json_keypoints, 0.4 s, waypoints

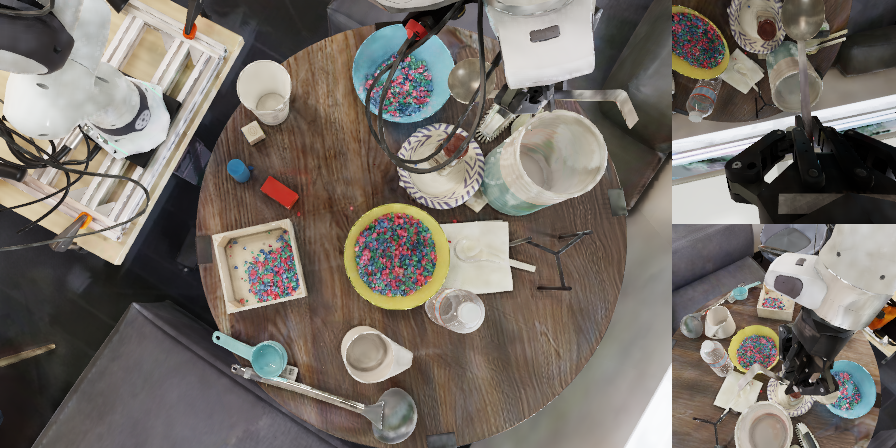R 671 195 356, 44 4 -90, 22 96 15, 13. Camera 557 -102 919, -5 10 -99, 88 47 0
{"arm": {"points": [618.5, 190.5, 463.6, 667.3, 179.4, 353.3, 674.5, 211.0, 358.2]}}

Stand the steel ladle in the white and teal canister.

{"arm": {"points": [684.4, 210.7, 508.7, 772.4, 202.8, 426.9, 771.8, 223.0, 426.8]}}
